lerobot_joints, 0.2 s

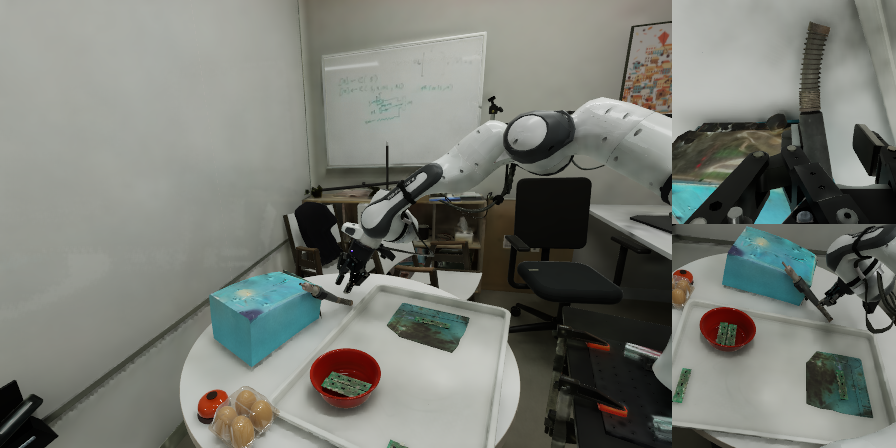R joints -25 61 21 -79 9 156 -91, 800 -91 105, 39 26 -88, -86 44 -26, 45. Camera 302 740 590, 50 -82 -27, -86 -51 -5
{"j1.pos": -25.4, "j2.pos": 61.0, "j3.pos": 21.0, "j4.pos": -78.8, "j5.pos": 8.8, "j6.pos": 156.5, "j7.pos": -90.7, "grip.pos": 51}

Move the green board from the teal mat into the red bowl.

{"j1.pos": -24.2, "j2.pos": 50.5, "j3.pos": 16.1, "j4.pos": -96.1, "j5.pos": 11.7, "j6.pos": 161.8, "j7.pos": -79.3, "grip.pos": 51}
